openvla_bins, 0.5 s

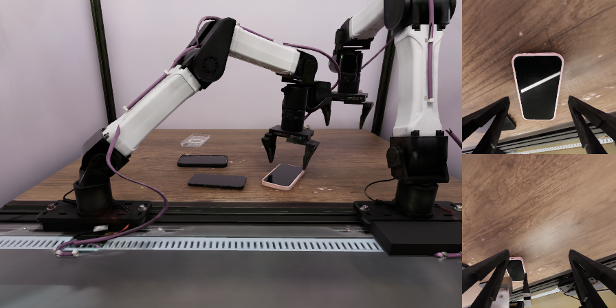R 336 -91 828, 1 95 31, 84 16 -52, 88. L 152 21 747, -5 95 31, 87 19 -46, 87. Camera 303, 0 -95 -32

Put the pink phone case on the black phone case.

128 128 128 128 128 128 255 128 133 129 128 128 128 255
